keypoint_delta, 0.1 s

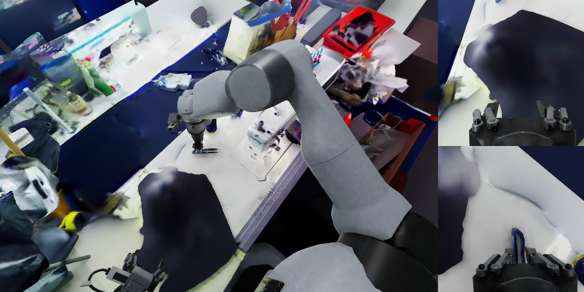R -81 828 429, 0 100 0, 1 0 100, 21. L -198 705 18, -4 88 48, 86 27 -43, 66. Camera 852, 0 88 48, 100 0 0

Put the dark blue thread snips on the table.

R499502501500500522499500480 L506499500495502494505505495
